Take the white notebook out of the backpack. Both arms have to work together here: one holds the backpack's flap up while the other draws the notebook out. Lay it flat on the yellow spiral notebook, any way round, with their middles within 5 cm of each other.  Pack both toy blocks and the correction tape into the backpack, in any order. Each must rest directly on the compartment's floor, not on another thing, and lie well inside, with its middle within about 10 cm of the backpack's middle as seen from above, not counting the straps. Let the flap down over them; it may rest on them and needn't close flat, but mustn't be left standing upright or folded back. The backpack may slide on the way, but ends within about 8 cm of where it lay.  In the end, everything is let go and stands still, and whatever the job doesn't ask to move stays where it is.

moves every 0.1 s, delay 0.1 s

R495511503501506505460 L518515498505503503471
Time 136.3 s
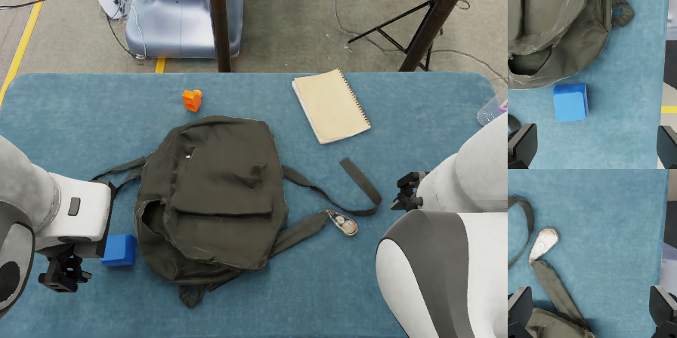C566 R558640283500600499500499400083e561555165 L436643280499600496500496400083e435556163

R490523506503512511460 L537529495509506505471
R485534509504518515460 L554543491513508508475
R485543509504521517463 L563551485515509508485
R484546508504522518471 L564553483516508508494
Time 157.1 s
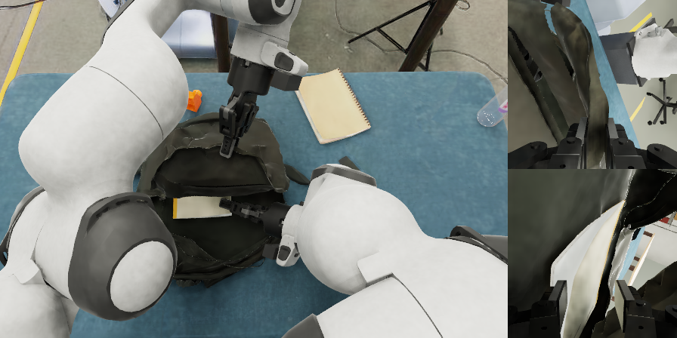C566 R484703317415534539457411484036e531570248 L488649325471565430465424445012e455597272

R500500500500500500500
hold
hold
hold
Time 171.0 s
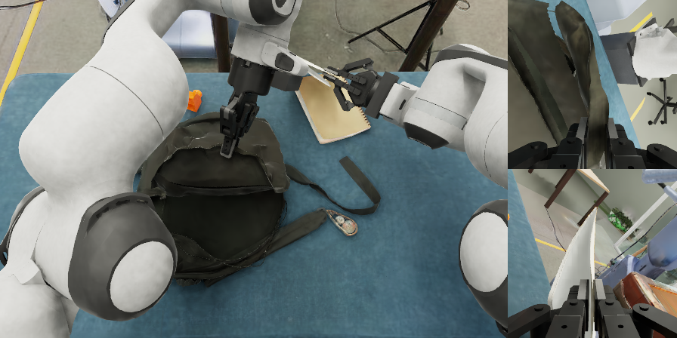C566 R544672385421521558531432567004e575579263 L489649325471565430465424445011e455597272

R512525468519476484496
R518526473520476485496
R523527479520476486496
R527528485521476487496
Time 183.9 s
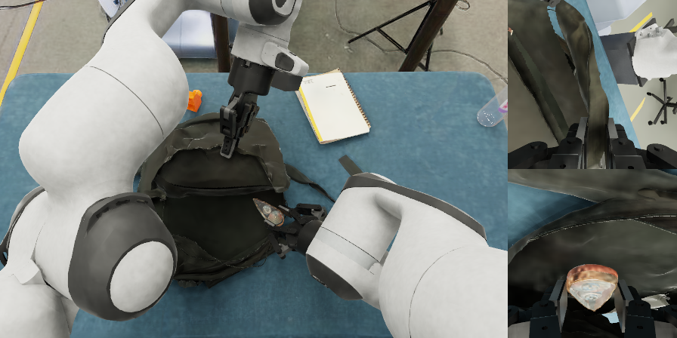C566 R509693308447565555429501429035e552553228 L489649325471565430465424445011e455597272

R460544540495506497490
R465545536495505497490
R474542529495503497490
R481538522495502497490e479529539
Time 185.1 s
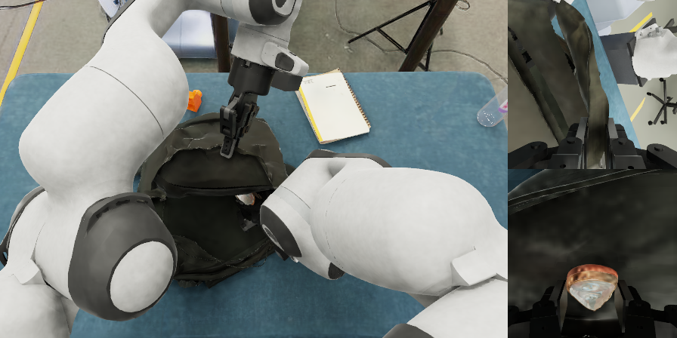C566 R495707322451568555426501433035e545564247 L489649325471565430465424445011e455597272

R498505500
R500502500
hold
hold
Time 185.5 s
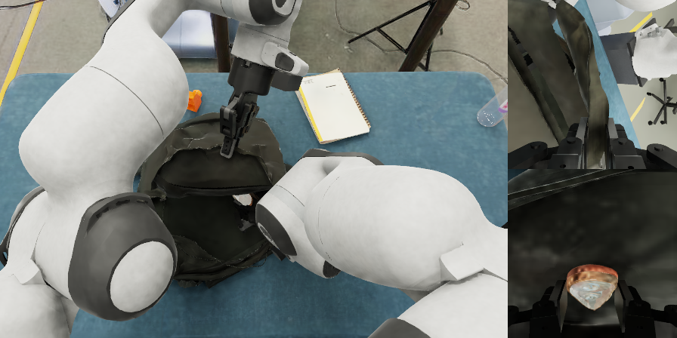C566 R494708322452568555425501433035e544565248 L489649325471565430465424445011e455597272

hold
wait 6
R501501499500500500520
R501501499500500500520
R501501499500500500520
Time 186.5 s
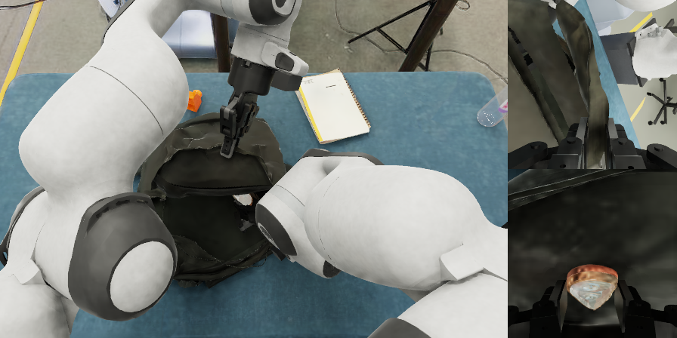C566 R495708322452569555425500434041e544565248 L489649325471565430465424445011e455597272

R500500500500500500514
R499497500500500500506
R498495501
R498495501
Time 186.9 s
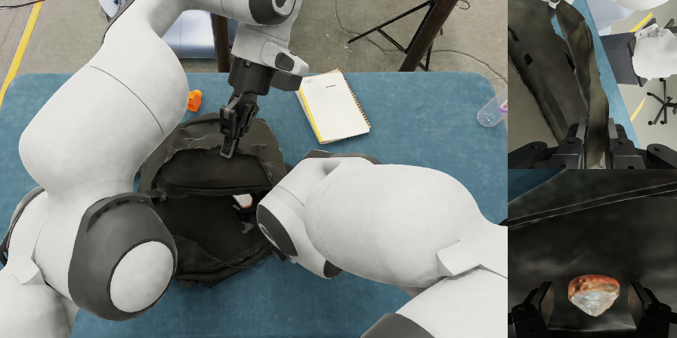C566 R495709322452569554425500434055e544566249 L489649325471565430465424445011e455597272

R498495501
R498495501
R498495501
R498496501
R499497500
R507488485500499501500
R515479469500498501500
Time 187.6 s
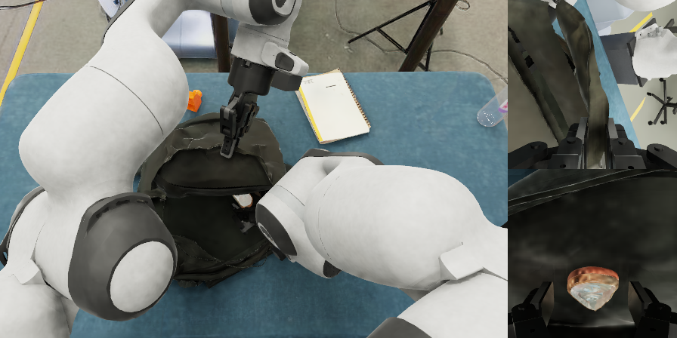C566 R495708322452569555425500434055e545564246 L489649325471565430465424445011e455597272

R530467460497498505500
R544457455495498509500
R555448458493499512500
R561444460493500515500
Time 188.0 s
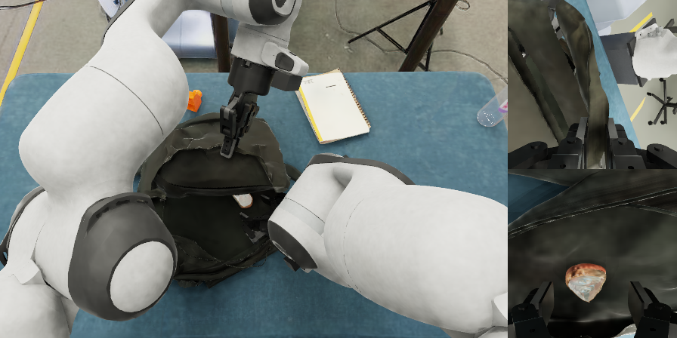C566 R505699313448570549426492433055e550557236 L489649325471565430465424445011e455597272

R558442464490500519500
R553442467487500521500
R546440479482500525500
R539439491478499529500
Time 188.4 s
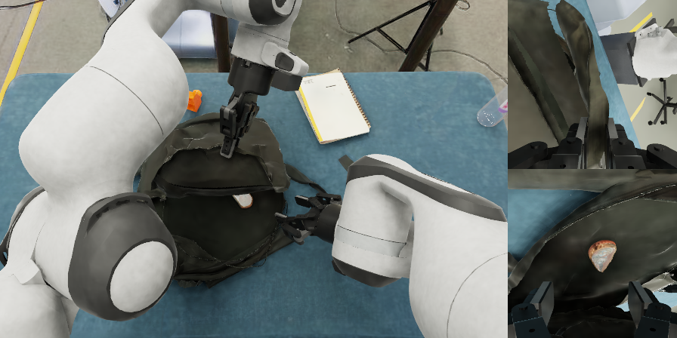C566 R523682309436565541429472435055e557550218 L489649325471565430465424445011e455597272

R531440502476497531500
R526443509476496530500
R508451511486491526500
R492458510496486522500
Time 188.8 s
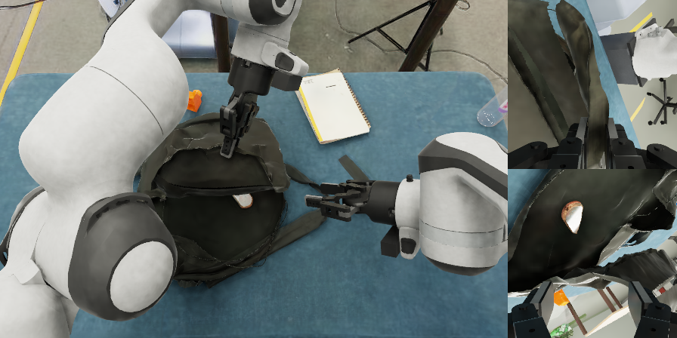C566 R532662312419551528443441443055e562548211 L489649325471565430465424445011e455597272

R469468506509482518500
R455474502518479515500
R450486501520482511500
R448494503517486509500
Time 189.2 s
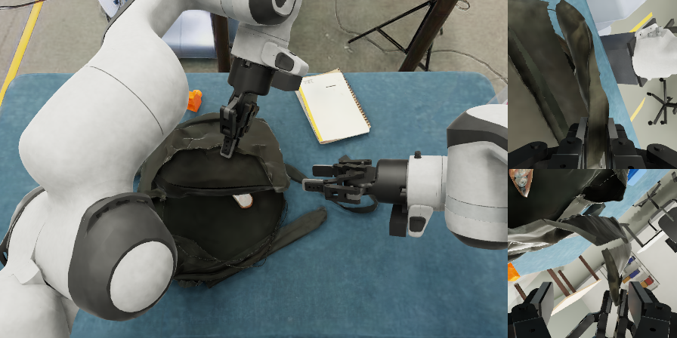C566 R523651314408535519463442427055e563549214 L489649325471565430465424445011e455597272

R450504505511491506500
R452511506506494505500
R455516507503496503500
R457520509502497502500
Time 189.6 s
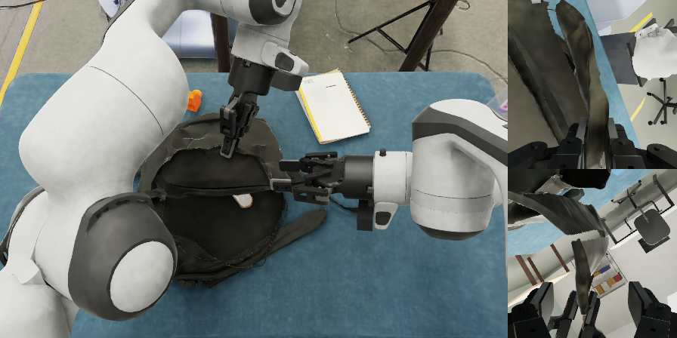C566 R506651314406529515471447420055e561549218 L489649325471565430465424445011e455597272

R470517507
R483514506
R495510505
R500508504
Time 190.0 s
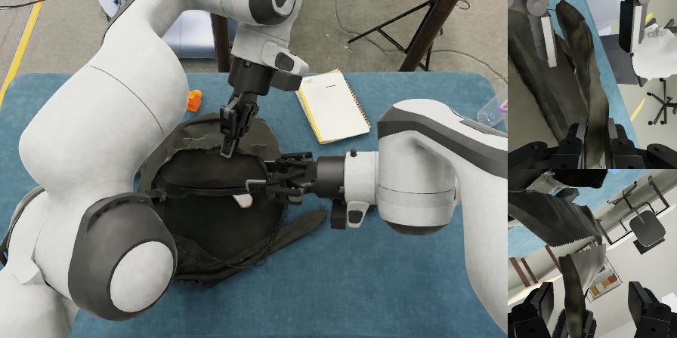C566 R500653315405529514472447420055e560550221 L489649325471565430465424445011e455597272

R501507503
R500507502
R500507502
R500505501
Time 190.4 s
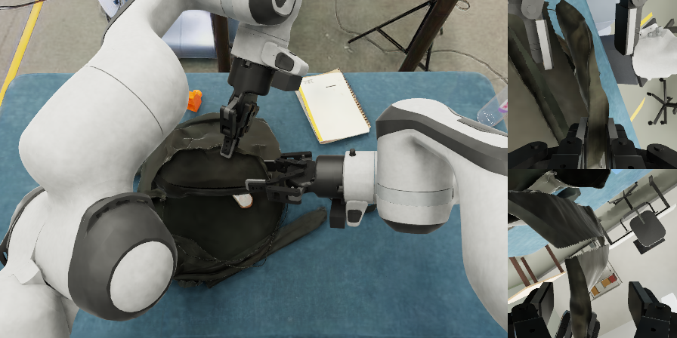C566 R500654315405529514472448419055e560551222 L489649325471565430465424445011e455597272

R500502501
hold
R500497500
R500497499
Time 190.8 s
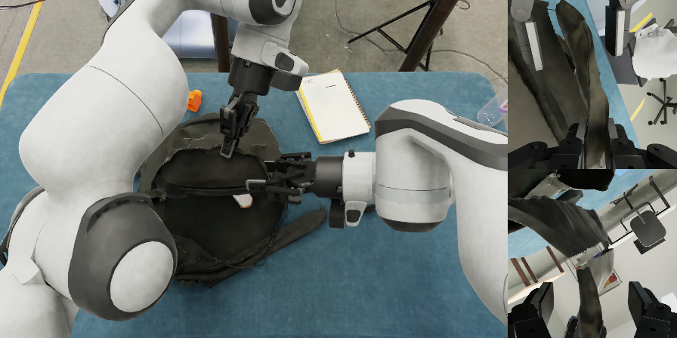C566 R500655316405529514472448419055e560551224 L489649325471565430465424445011e455597272

R500497498
R500498498
R499498498
R500498498
R500498498
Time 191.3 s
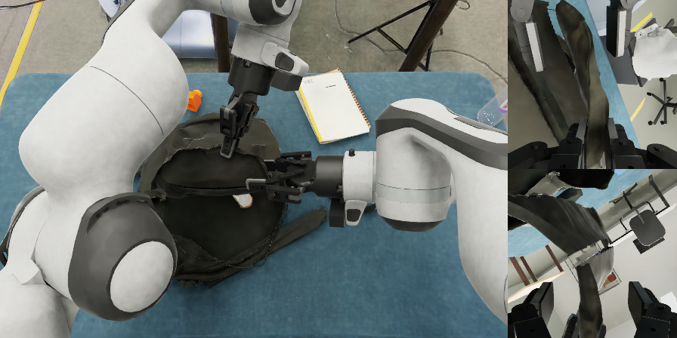C566 R500655316405528514473448419055e560551224 L489649325471565430465424445011e455597272

R500499498
hold
hold
R500500498500500499460
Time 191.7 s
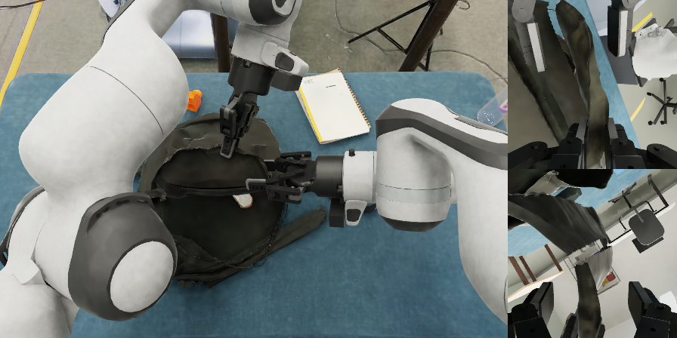C566 R500655316405528514473448419055e560551224 L489649325471565430465424445011e455597272

R500500498500500499460
R500500498500500499460
R500500498500500499460
R500500498500500499465
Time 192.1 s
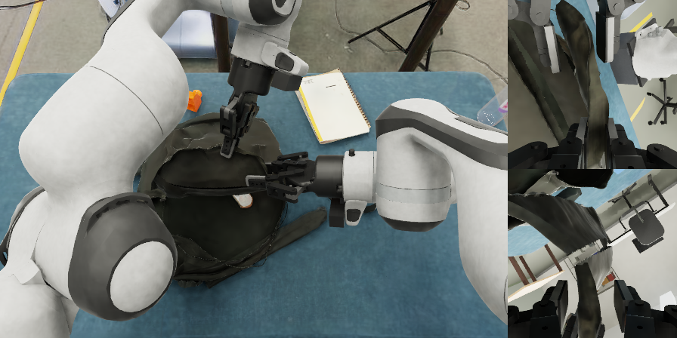C566 R500655316405528514473448419026e560551224 L489649325471565430465424445011e455597272

R500500498500500499474
R500500498500500500483
R498499497500500500487 L499501502
R498499497500500500487 L499501502
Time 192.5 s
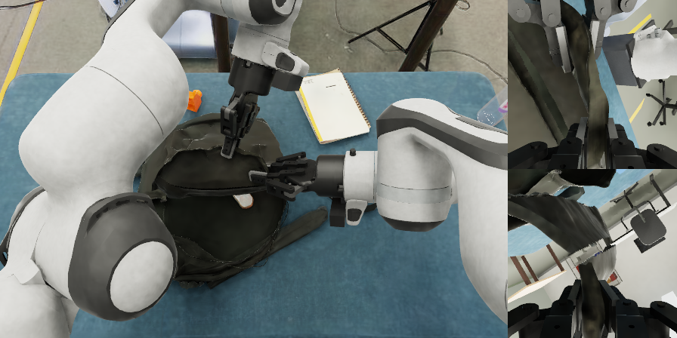C566 R501655316405528515472448420012e560551224 L489648324471564429465424445011e455597272

R498499497500500500487 L499501502
R498499497 L499501502
R498499497 L499501502
R498499497 L499501502
R498499497 L499501502
R498499497 L499501502
R498499498 L499501502
R498500498 L499501502
R498500498 L499501502
R498500498 L499502502
R498500498 L499502502
R498500498 L499502502
R498500498 L499502502
R498500498 L499502502
R498500498 L499502502
R498500498 L499502502
R498500498 L499502502
R498500498 L499502502
R498500498 L499502502501501499534
R498500498 L499502502501501499534
R498500498 L499502502501501499532
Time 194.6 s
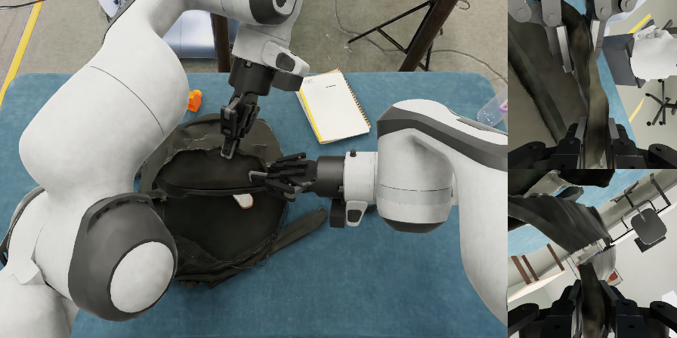C566 R500655315405528515472448420012e560551223 L489648324471565430465424445027e455597272

L499501501501501499523
R500500503 L499500500500501500514
R501502505 L498499499499501500505
R502502506 L498499498
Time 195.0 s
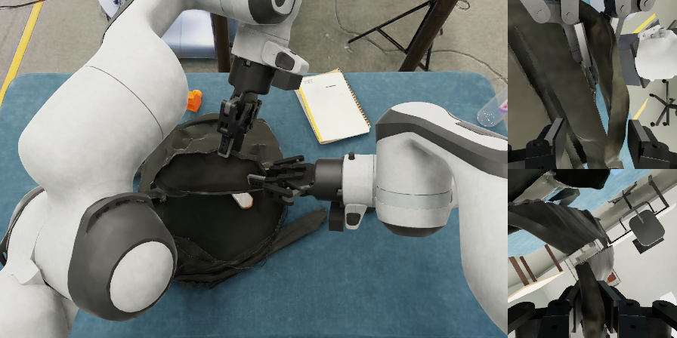C566 R500654314405528514473448419011e559550222 L489649325471566430465425444045e455597272

R502502506 L498499498
R502502506 L498499498
R502502506 L498499498
R502502506 L498499498
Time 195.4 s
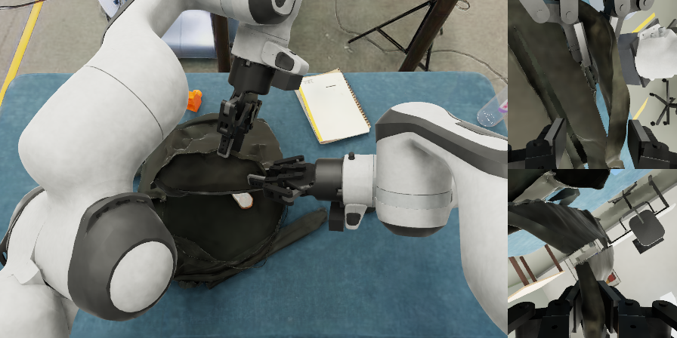C566 R500654314405528514473448419011e560550222 L489649325471566430464425444045e455597272

R502502506 L499498498
R502502505 L499498498
R502502504 L502489503507500500500
R502502502 L505481508516500500500
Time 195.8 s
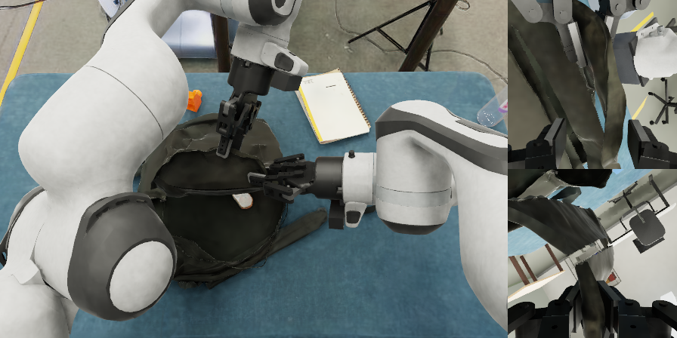C566 R500654315405528514473448419011e560551223 L488649325471565430465425444045e454595271

R501502501 L503473513523500498500
L498466514527499497500
R501498500 L471461513529497490500
R501496501 L446461512530496483500
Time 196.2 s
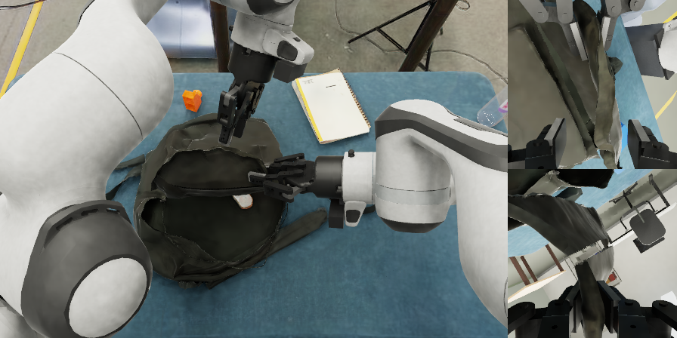C566 R500655316405528514472448419011e560551224 L489641331474581448461442429045e447582263

R501496501 L425463511529497477500
R501497501 L413467505527497476500
R501498500 L422491502522505482500
R501498499 L440513504520512487500
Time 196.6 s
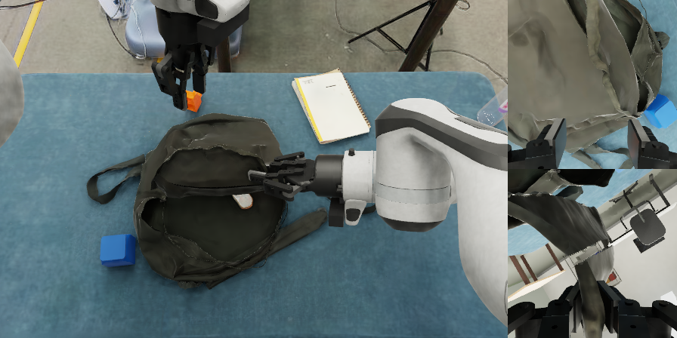C566 R500654316405528514472448419011e560551224 L466625339497597476451478416045e433561244

R501498499 L466530517519522492500
R501498499 L484537529518528495500
R501498499 L492538538518532497500
R501498499 L492537545518534498500
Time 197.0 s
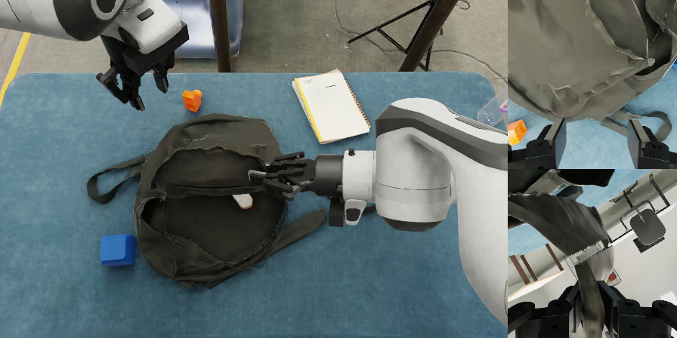C566 R500654316405528514472448419011e560551224 L454635345498600494429494430045e431554233

R501498499 L490535549518535498500
R501498499 L488535553518536498500
R501498499 L488536555517536498500e485513524
R501498499 L489536556517536498500e482517529
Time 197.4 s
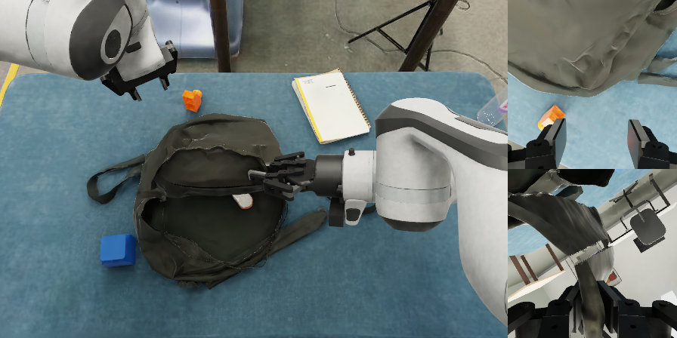C566 R500654316405528514472448419011e560551224 L449645358498599512408503461045e428556236

R501498499 L493540556518535498500
L498543556519534499500
L510554552521531499500
L519563550522528498500
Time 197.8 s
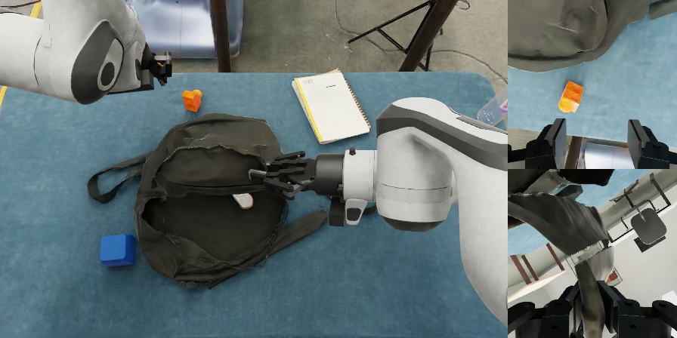C566 R500654317405528515472448420011e560551223 L446658371503596529400504499045e422562244

L528573546523526498500
R500500498 L534579545523525498500
R500500498 L528557534517517498500
L519534525510509497500
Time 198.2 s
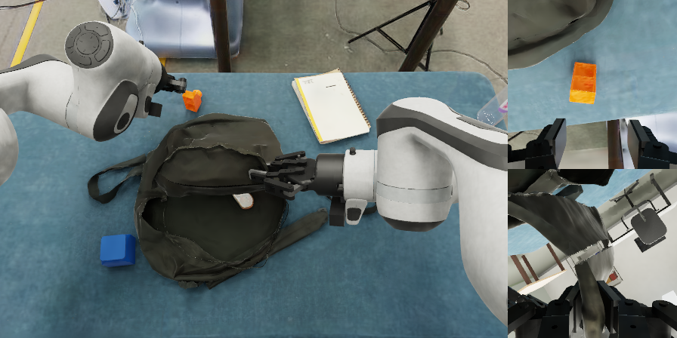C566 R500654317405528515472448420011e560551223 L453680380512588546403500526045e418571254

L508509522506503498500
L501492522505500499500
L499489520505498499500
L500492517504498499500
